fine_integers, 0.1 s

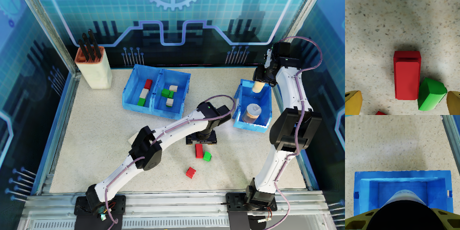R 502 -407 196, 51 -13 -85, -24 -97 0, 43. L 240 -111 71, -1 2 -100, -1 -100 -2, 73. Camera -118 22 918, 51 -2 -86, -2 -100 1
50177,-40711,19568,29316,-3627,8424,4302,24034,-11066,7116,-31232,145,193,7283

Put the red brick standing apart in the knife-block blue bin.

50718,-40785,16869,28971,-3843,9125,0,24302,-12588,5196,-31935,150,-252,7368
